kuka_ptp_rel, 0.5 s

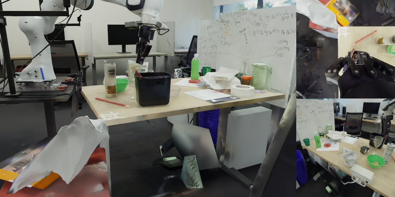R joints -20 49 -20 -65 4 101 -54, 576 -425 240, -25 -7 -96, -28 96 1, 33. Camera 451 -1581 382, 14 95 -27, 99 -14 0

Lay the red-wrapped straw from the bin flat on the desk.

PTP_REL {A1 0.37, A2 -0.22, A3 0.06, A4 -4.78, A5 0.19, A6 4.21, A7 1.77}
GRIP(32.0)
